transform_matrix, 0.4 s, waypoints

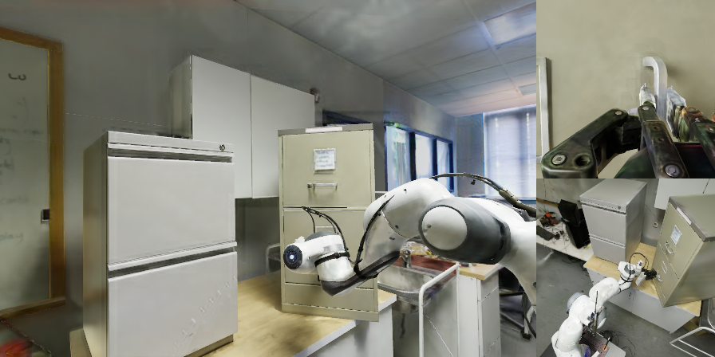R 751 -278 223, 39 -86 -32, -21 25 -95, 18. Camera 36 510 545, 82 -58 2, -58 -82 -2
matrix: -0.898 -0.206 0.390 0.751 -0.434 0.254 -0.864 -0.278 0.079 -0.945 -0.317 0.223; gripper: 0.018

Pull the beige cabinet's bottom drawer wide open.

matrix: -0.892 -0.216 0.397 0.729 -0.443 0.243 -0.863 -0.250 0.090 -0.946 -0.313 0.221; gripper: 0.000
